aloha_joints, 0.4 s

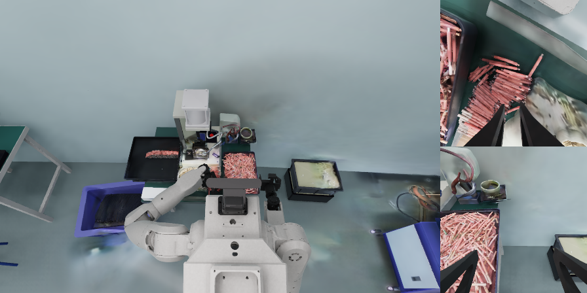R joints 30 -3 -3 126 -5 -26 -1, 449 -247 164, 94 -1 -35, -2 -100 -2, 89. L joints 19 40 -47 -111 -48 -15 85, 429 106 80, 4 -13 -99, -43 89 -13, 18. Camera -141 37 1480, 52 1 -85, 1 -100 0
[0.333, 0.702, -0.827, -1.945, -0.829, -0.255, 1.488, 0.20, 0.527, -0.058, -0.046, 2.200, -0.092, -0.457, -0.014, 0.99]

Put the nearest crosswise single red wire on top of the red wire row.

[0.384, 0.753, -0.953, -1.963, -0.907, -0.416, 1.470, 0.21, 0.527, -0.058, -0.046, 2.200, -0.092, -0.457, -0.014, 0.99]
